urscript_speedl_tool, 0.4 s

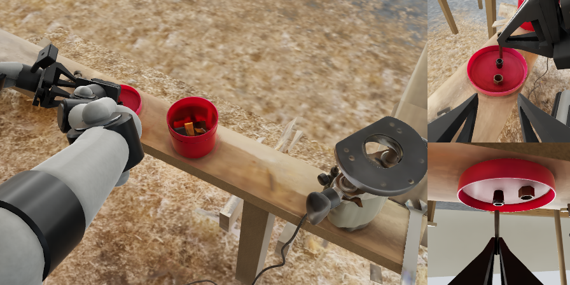R -232 846 749, 27 62 74, -94 2 33, 6. L -325 862 758, 88 47 2, 3 -1 -100, 47. Camera 921, 0 82 58, 100 0 0

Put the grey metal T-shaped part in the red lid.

speedl(in_tool([0.004, 0.001, 0.010, 0.00, 0.00, 0.00]), a=5) # right
rq_move(255) # right
speedl(in_tool([0.000, 0.000, 0.000, 0.00, 0.00, 0.00]), a=5) # left
rq_move(118) # left
